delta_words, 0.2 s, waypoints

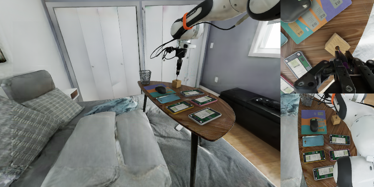R 275 215 801, -8 100 -2, 31 4 95, 18. Camera 327, -2 42 91, 100 5 0

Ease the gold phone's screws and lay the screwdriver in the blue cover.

R right 3 up 17 near 4 tipnear 2 cw 1 tipright 1 close 18
